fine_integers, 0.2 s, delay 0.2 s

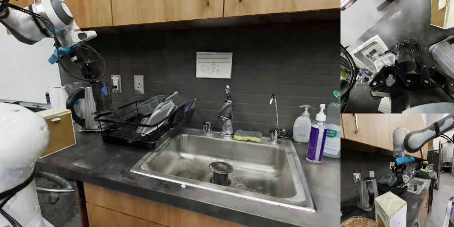R 432 208 265, 26 -27 -93, 35 92 -17, 64. Camera -128 -478 386, 82 51 -27, 52 -85 -2
43249,20786,26474,4706,27719,-3297,6429

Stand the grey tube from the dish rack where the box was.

38527,17383,25917,10350,26427,-2268,2457
